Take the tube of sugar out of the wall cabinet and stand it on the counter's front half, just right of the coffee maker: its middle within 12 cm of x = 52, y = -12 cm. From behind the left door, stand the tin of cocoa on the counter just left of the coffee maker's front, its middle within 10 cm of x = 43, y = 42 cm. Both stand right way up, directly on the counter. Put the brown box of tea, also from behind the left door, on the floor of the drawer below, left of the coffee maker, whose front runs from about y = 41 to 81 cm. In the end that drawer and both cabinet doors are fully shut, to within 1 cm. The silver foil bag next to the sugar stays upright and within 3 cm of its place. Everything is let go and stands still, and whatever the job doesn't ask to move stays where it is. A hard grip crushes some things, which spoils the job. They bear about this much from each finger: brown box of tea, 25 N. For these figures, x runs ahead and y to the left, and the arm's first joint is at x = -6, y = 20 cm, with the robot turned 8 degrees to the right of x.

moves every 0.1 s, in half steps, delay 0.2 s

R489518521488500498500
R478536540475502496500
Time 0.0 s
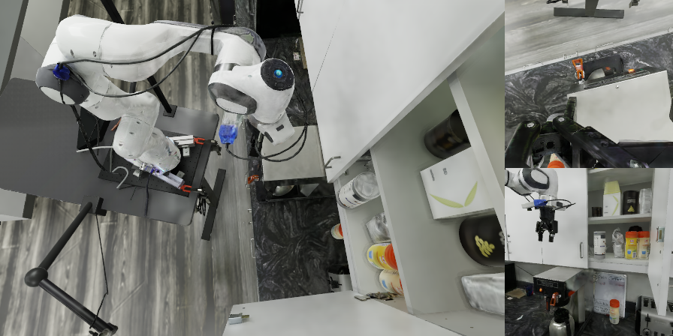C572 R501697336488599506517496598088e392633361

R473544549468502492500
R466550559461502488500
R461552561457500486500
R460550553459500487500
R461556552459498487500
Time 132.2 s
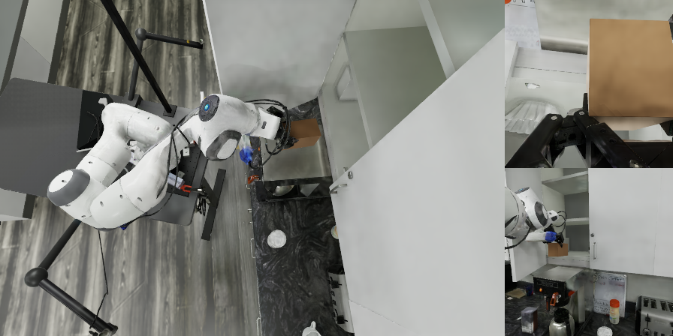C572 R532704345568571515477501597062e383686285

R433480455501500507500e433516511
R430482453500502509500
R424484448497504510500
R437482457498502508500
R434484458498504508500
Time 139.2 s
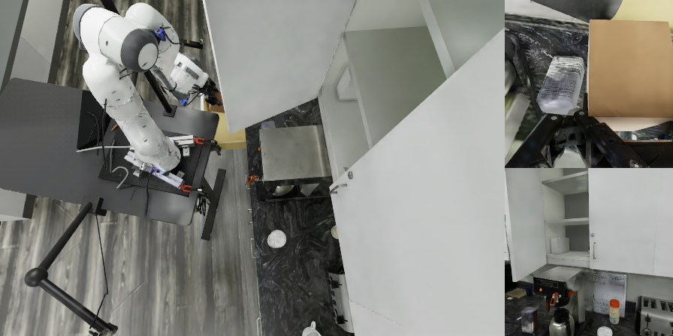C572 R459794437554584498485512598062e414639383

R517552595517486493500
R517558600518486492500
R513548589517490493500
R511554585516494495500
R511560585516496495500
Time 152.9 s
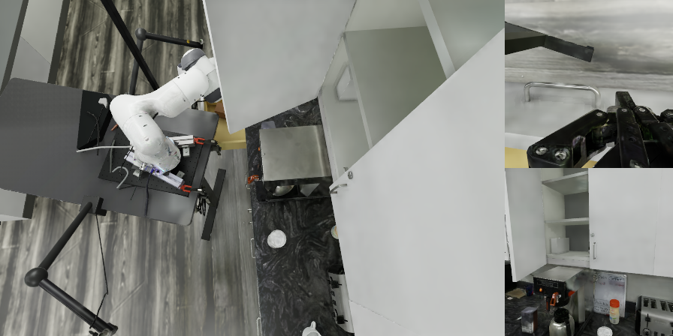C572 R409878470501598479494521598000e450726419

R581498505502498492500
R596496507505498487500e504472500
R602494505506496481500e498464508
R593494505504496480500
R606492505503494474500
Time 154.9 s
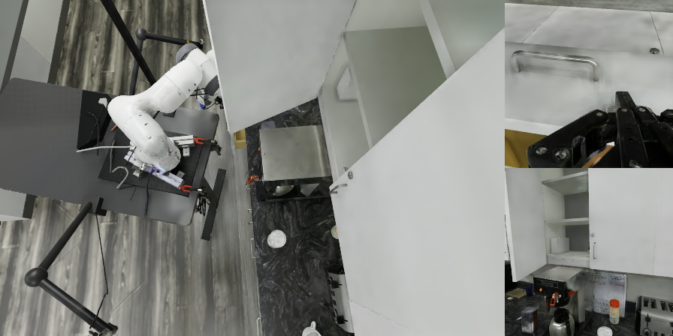C572 R461879475538592490491515599000e448720422

R587494506507500474500
R579496506507500479500
R571498504506500481500
R563502502506500481500
R555504500505500482500
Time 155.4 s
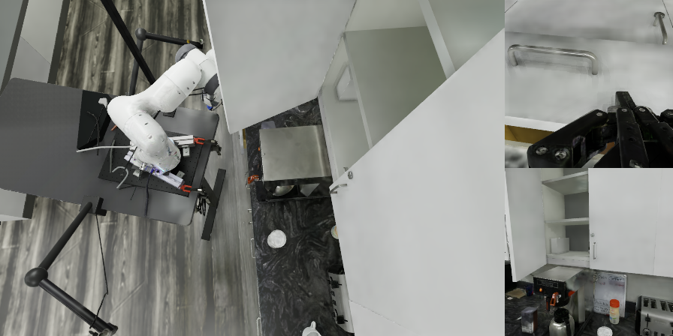C572 R474877476547588493491513599000e447720423

R548506499504500484500
R544508499504502484500
R541508499503502486500
R539508499503502486500
R542508498503502486500
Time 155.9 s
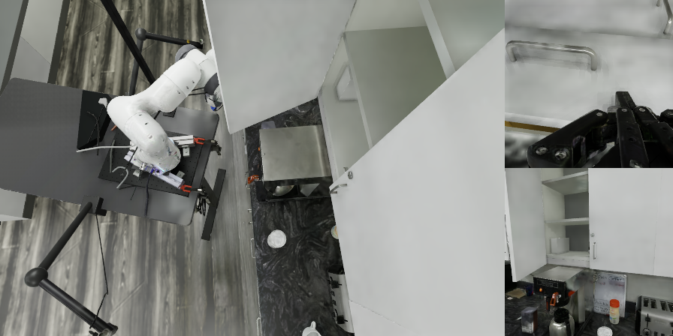C572 R479877477551586495491512599000e447721423

R538508498505502487500
R531508497505502487500e493516505
R527508496504502488500e493514505
R522508496503502490500
R518510496502502492500
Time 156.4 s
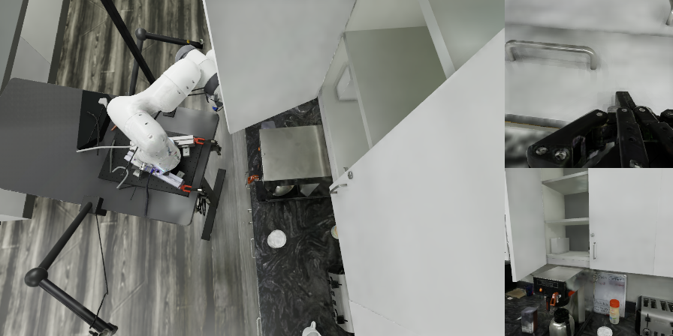C572 R482877477554584495491511599000e447721423

R518510496504502493500
R516510495503502495500
R514508494
R510506494
R504504493
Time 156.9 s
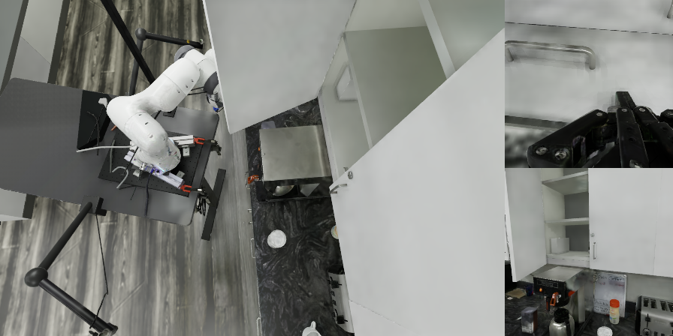C572 R484877478556583496492510599000e446722424

R503502495
R505500496
R504498497
R504498497
R504496497
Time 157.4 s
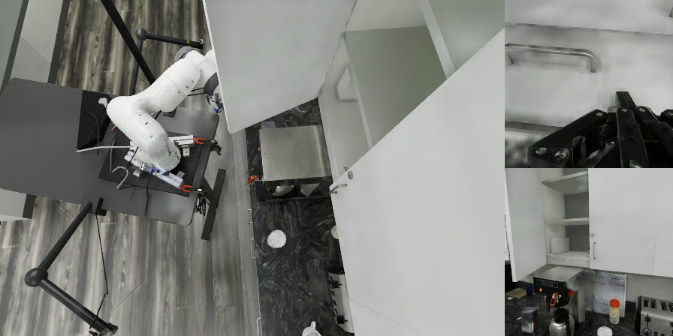C572 R484878477556583496492510599000e446723424

R504496497
R504496497
R504496497
R504496497
R504496497
R474478493
R444460490
R437426470498500504500
R429396455499498511500
R446370432499498515500
R465354413498500520500
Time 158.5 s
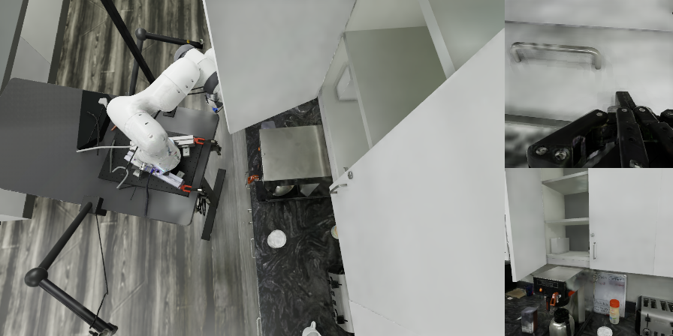C572 R482873475558582495493511599000e447717423

R467386426500500521500
R478382418499500522500
R486378413499500522500
R486368408500498525500
R480360403498498529500
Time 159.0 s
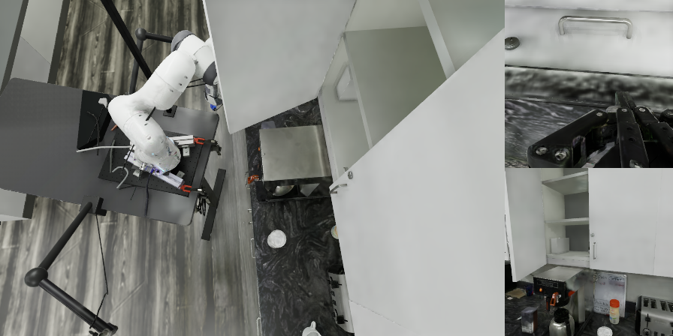C572 R485854464553584493496511599000e450695416

R477354399498498529500
R473352399498500529500
R469352401499502527500
R467352405498502524500
R466352407499504522500
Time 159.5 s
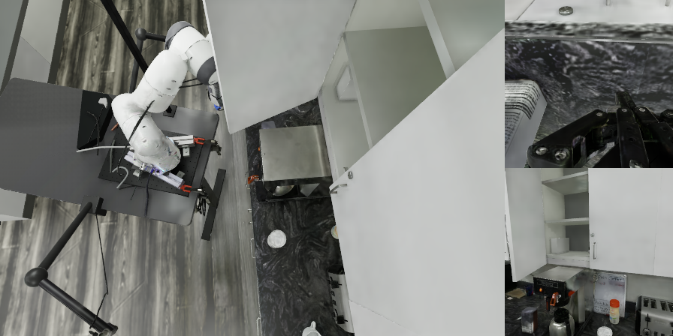C572 R492831447544589490497512599000e451673401

R466352411500506521500
R462352414501512514500
R459352416501518507500
R456350422499522497500
R454348425494524490500
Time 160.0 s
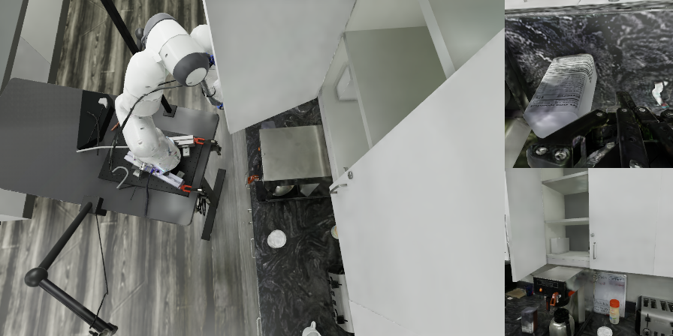C572 R495804427537591483508516598000e438651385

R459346424490522485500
R466346425485518485500
R473348424485514485500
R477350424487512486500
R482354424486512488500
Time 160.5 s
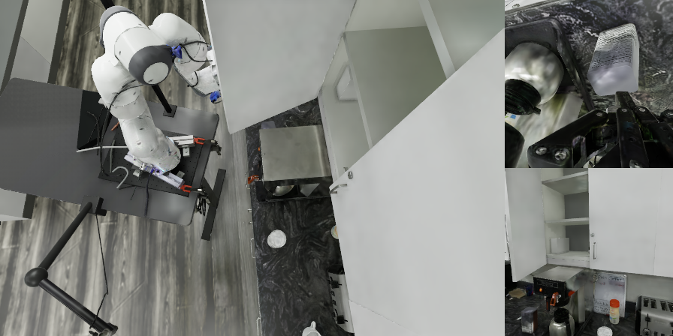C572 R496781414542586470524522595000e418639375

R483356427486510488500
R485358431487508491500
R488362434487506491500
R489364435488506493500
R491368436488504493500e386508459
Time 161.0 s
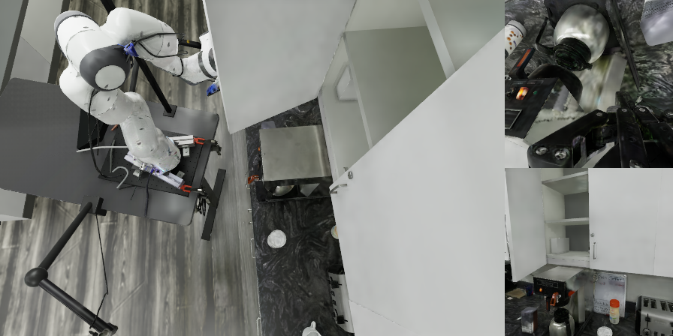C572 R500751397547575454537531588000e395634366

R487412461494502499500e415508472
R483452486
R479488505503496504500
R478508515503494506500
R479514518503494506500
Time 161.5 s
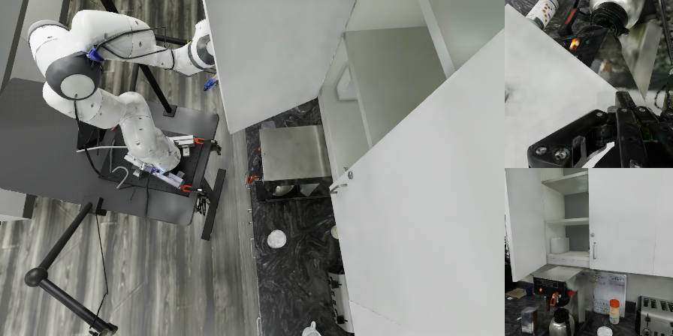C572 R501735389548570448542534584000e384634361

R479514518503494506500
R484510517504494505500
R490504510504496502500
R496500507
R499500506
